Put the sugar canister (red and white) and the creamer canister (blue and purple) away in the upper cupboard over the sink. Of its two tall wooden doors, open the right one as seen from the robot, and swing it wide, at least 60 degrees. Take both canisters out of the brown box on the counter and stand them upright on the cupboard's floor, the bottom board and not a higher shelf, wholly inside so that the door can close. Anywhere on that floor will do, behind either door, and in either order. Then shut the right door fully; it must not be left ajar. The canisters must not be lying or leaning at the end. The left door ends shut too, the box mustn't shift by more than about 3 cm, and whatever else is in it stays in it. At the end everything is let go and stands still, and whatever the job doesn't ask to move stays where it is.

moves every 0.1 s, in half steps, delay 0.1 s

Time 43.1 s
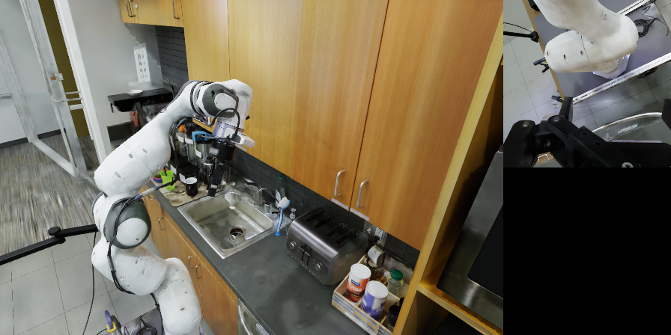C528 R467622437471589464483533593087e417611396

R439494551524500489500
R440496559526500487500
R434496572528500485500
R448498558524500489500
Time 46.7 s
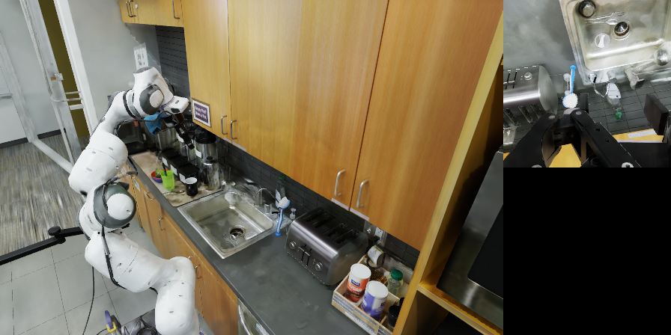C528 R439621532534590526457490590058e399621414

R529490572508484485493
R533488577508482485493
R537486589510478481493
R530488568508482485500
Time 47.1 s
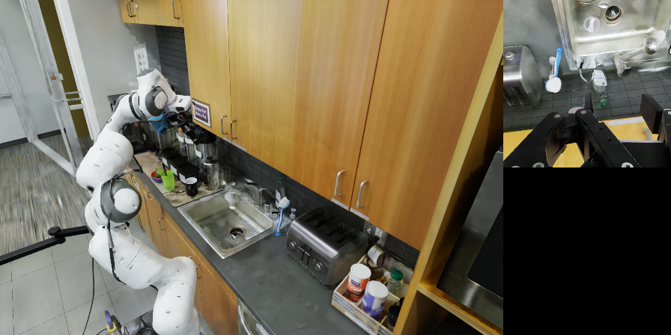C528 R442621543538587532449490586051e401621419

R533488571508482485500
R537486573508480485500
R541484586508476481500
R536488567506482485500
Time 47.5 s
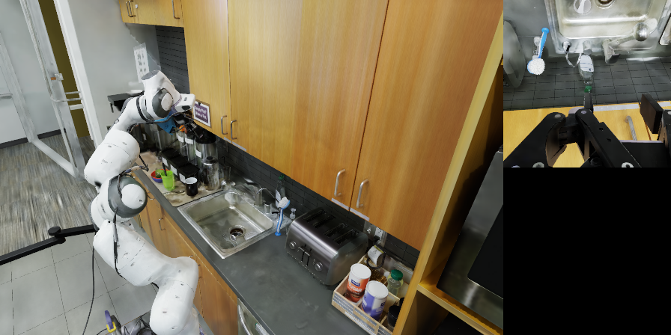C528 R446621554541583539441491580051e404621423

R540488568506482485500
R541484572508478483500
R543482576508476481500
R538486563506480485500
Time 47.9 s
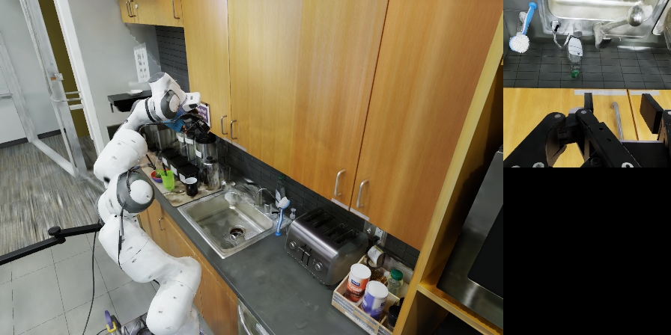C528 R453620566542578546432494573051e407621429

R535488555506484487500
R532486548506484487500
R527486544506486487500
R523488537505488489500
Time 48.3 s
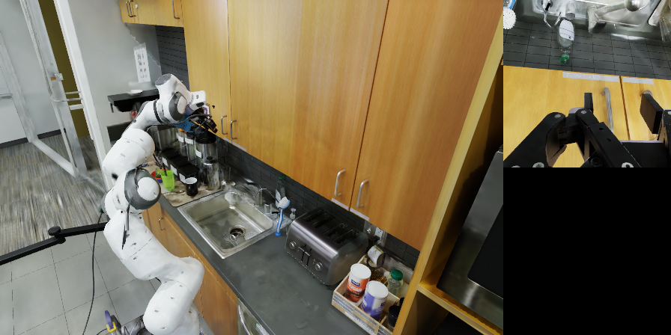C528 R457619572543575550427496568051e410621433

R520488531505490491500
R515490522503492492500
R514490520503492492500
R514490520503492492500
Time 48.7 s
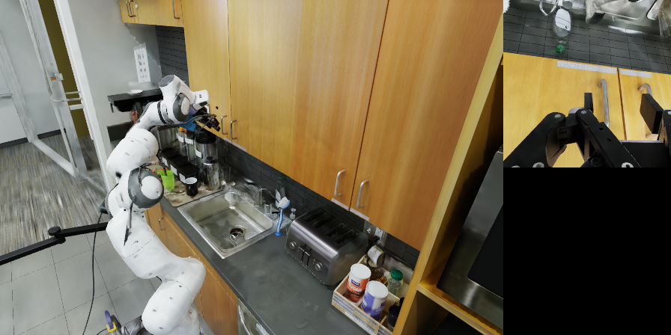C528 R460619576543573553424498565051e411621435

R515490522505492493500
R515492522505492493500
R516494520505494495500
R512494516503496494500
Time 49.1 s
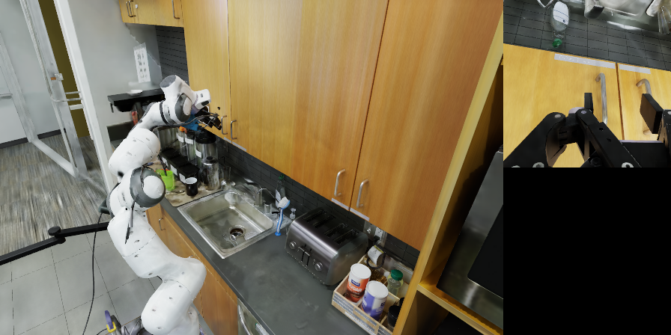C528 R461618579543572555422499563051e412621436

R509496511
R505494509
R503494506
R503494506
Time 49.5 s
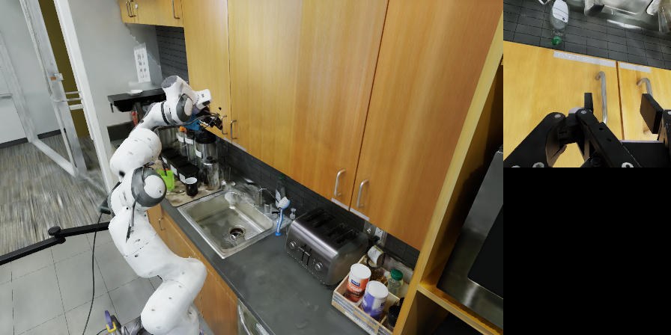C528 R462618579543571555422499562051e413621436

R505494505
R505496505
R506498503
R504500502
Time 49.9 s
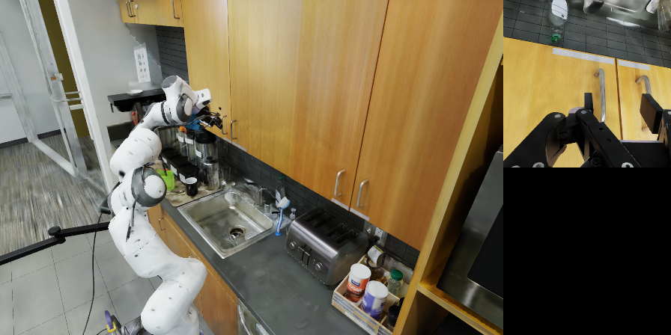C528 R462618580543570556421499561051e413621436

hold
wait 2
R514514516500498500492
R526526534498498500492
R540542549498496500493
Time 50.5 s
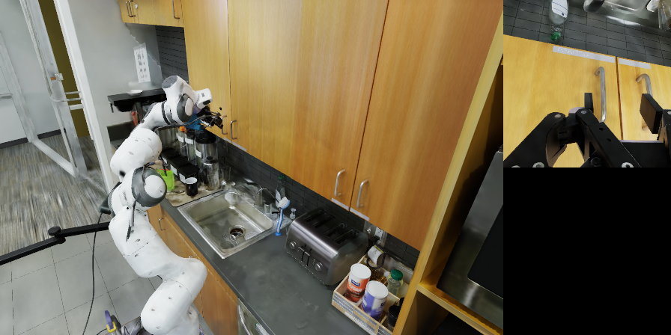C528 R463619581543570557421500561044e414622438

R551548561
R547540560500496502500
R539534557502496502500
R529526554502494500500
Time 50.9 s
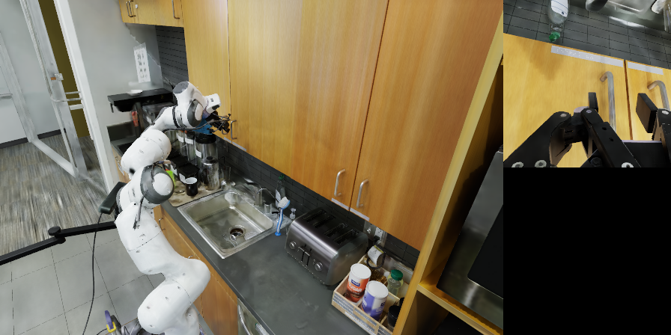C528 R472627589542571556420500559044e418624444

R520522549502494500500
R513518544
R509512537
R502504529502496500500
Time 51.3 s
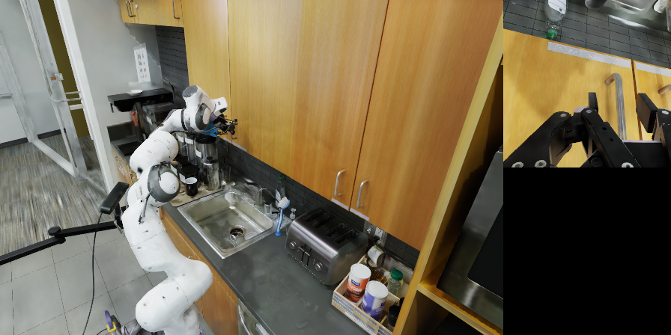C528 R476631594541572557418501558044e420626448

R499500526
R495498524
R495498524504496501500
R497498526504496501500
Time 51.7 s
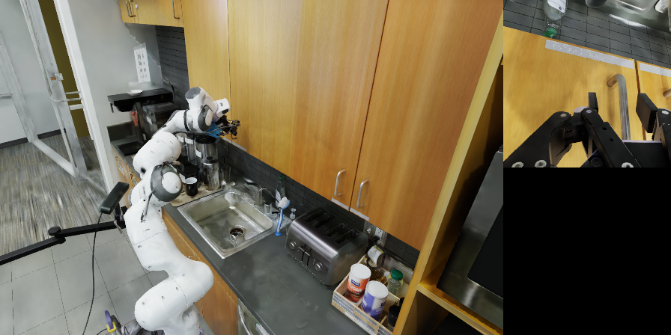C528 R478633596540572557418501557044e422628451

R497500526504496501500
R497498524
R495496520
R492492517
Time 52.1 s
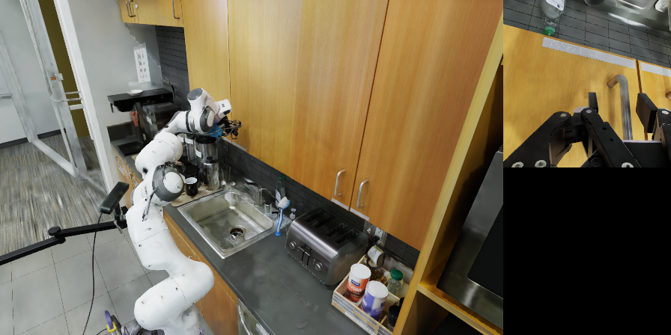C528 R479634598540571557417501556044e422629453

R488490515
R486488512
R487488510
R487490510
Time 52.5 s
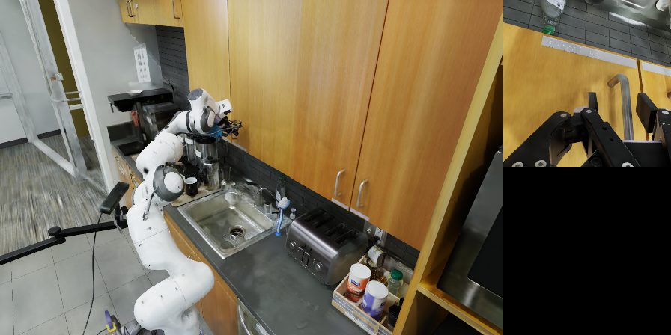C528 R479634599540571558417501556044e423629454

R491492509
R495494505
hold
hold
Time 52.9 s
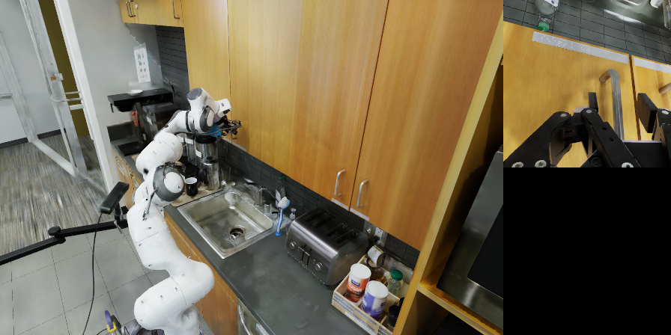C528 R478633601539570559417500555044e423630454

R502500496
R501500494
R501500494
R501500496
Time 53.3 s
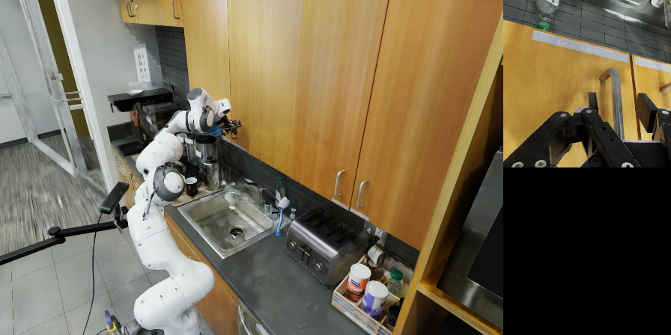C528 R478633601539570559417500555044e423630455

hold
hold
hold
hold
R498500498500498500460
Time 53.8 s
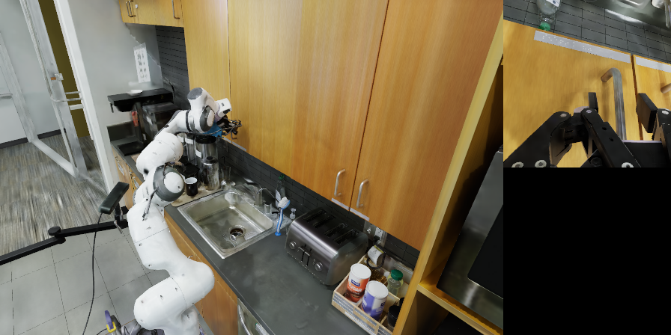C528 R478633601539571559417500555044e423630454

R498500498500498500460
R498500498500498500460
R498502498500500502473
R498502498500500502489
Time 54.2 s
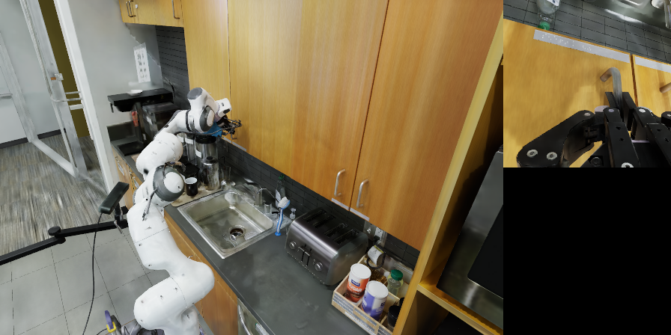C528 R478633601539571559416500555010e423630454

R500502498500500500490
R500502498500500500490
R500502498500500500490
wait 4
R495502493
R490502487500504500490
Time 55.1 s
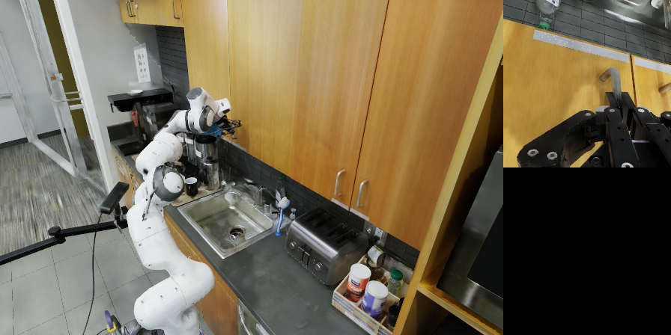C528 R478633600539571559416500555010e422630454

R479502475500506502490
R470502468500508502490
R457502454500512502490
R449502445502516502490
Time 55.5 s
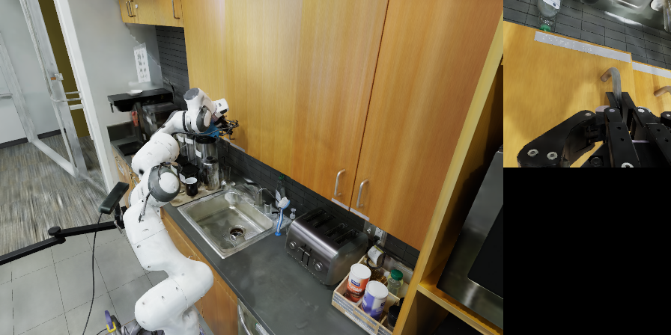C528 R475633598540571558417501556010e419629451

R442502432502516502490
R437502423502516502490
R450502437502512502490
R452502433502510502490
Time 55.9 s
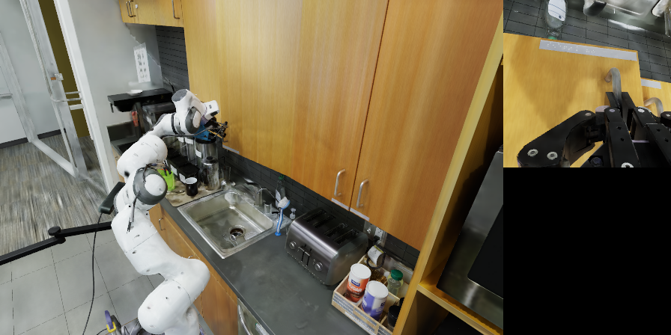C528 R467633589544571555421501561010e411627443

R454502432502510502490
R453502427502510502490
R454502420502510500490
R455500414502508500490
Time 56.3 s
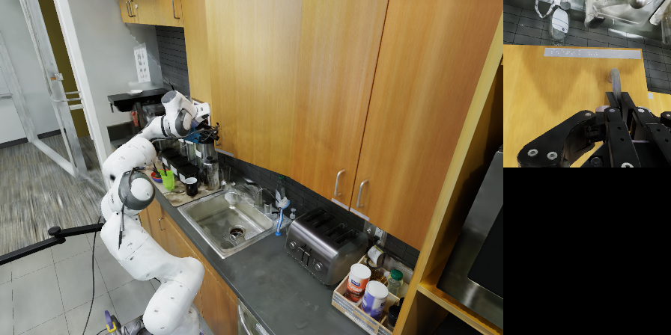C528 R459633579544572554422500563010e404624433

R455500412502508498490
R467500429502508496490
R471500426503508494490
R474500422503508492490
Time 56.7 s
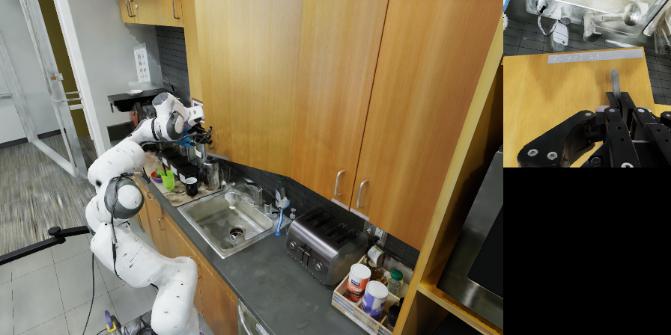C528 R452633567541573554421498562010e400622420

R471500412503506492490
R477500425503506492490
R478500419503504490490
R481500413503502490490
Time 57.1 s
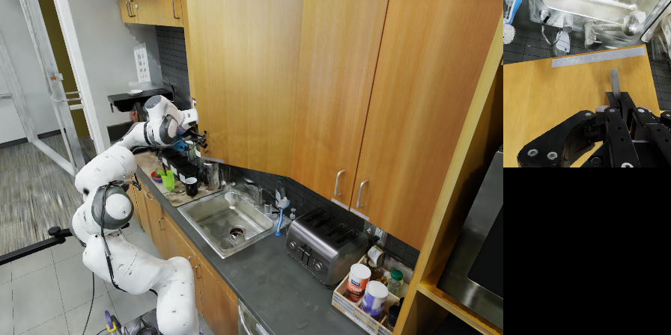C528 R448633556541573555421497561010e396622409

R480500405503500490490
R484500417503500492490
R487500412503498492490
R490500408501496492490
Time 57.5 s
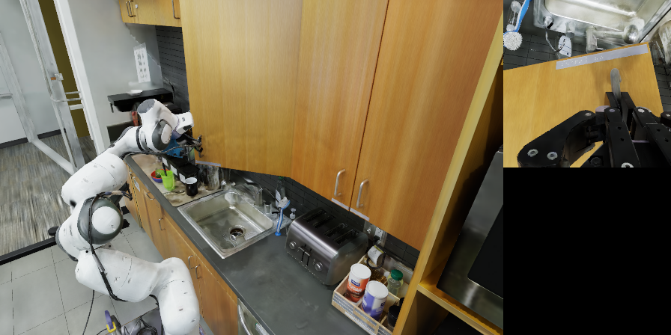C528 R444633544539572557419498559010e393625396

R491500398501496492490
R493500412501498492490
R498500405501496492490
R500500401501496492490
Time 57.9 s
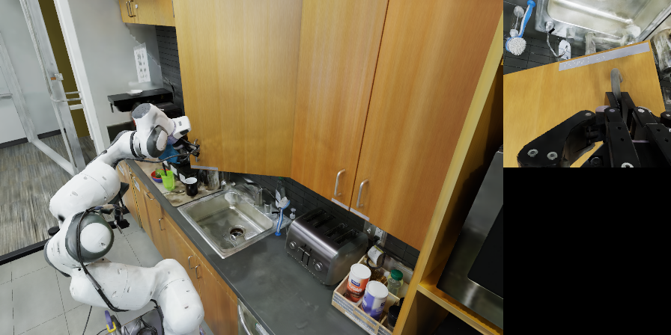C528 R443633533537572558417498555010e392627386

R503500394501494494490
R504500408501496494490
R508500404501494494490
R512500403503492492490
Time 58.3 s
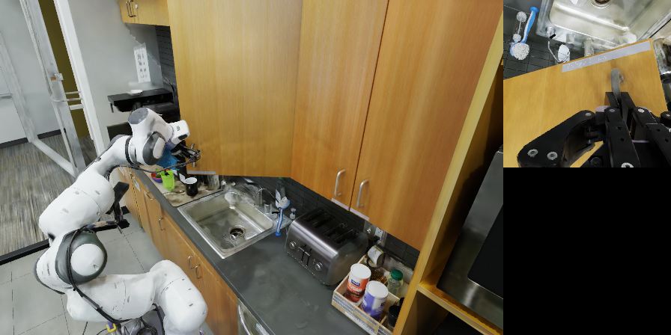C528 R442633521533572560414498551010e391631375

R515500395503490492490
R516500409503494492490
R520500406503494492490
R524498404501492492490
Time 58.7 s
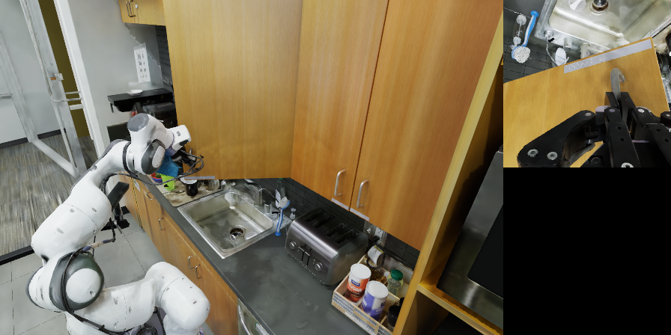C528 R443633509529572563410497544010e393636363

R529498399501490492490
R527498413501494492490
R531498411501492492490
R536498408501492492490
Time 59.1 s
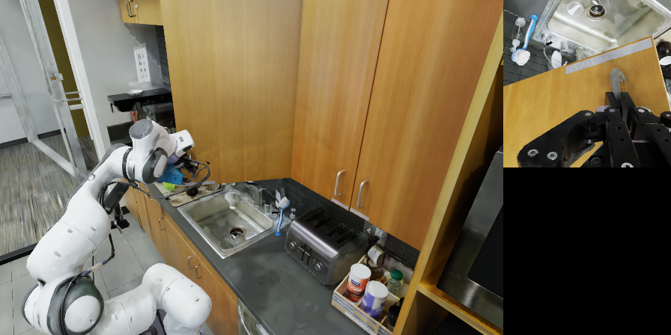C528 R445633497523572565407497536010e396642354

R541498400501490492490
R539498414501494492490
R544498411501494492490
R548498411501492490490
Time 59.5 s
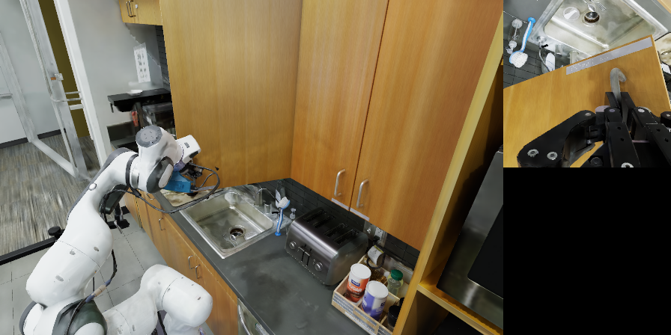C528 R449633484515572568403496526010e400648345

R554498406501490490490
R549498419501494490490
R553498420501492490490
R557498419501490490490
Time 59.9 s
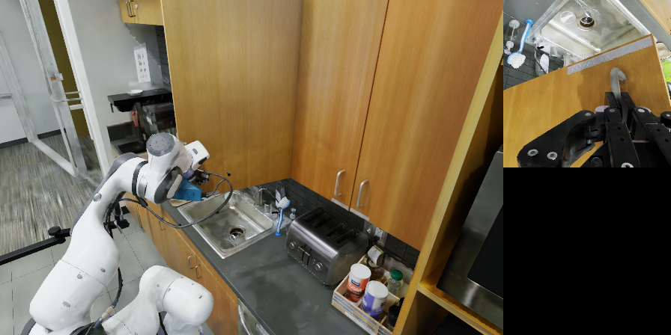C528 R454633474509572569402496517010e403653339

R563498415501486492490
R555498428501490492490
R561498429501488492490
R563498429501486492490
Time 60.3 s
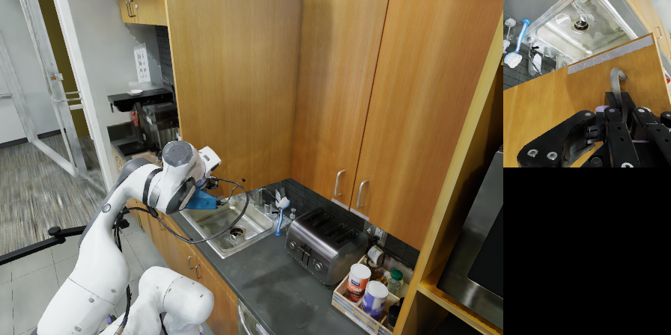C528 R461633462500570571400496505010e409657334

R556498441499490492490
R553498446499492492490
R548498454497494492490
R541498467497496492490
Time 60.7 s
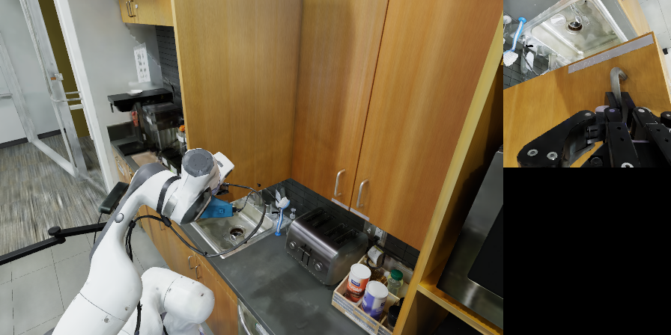C528 R467633455494570572400496496010e413659331

R534498474497500492490
R524498485497504492521e489496507
R517498492495506491521e483494510
R515498496495508491521
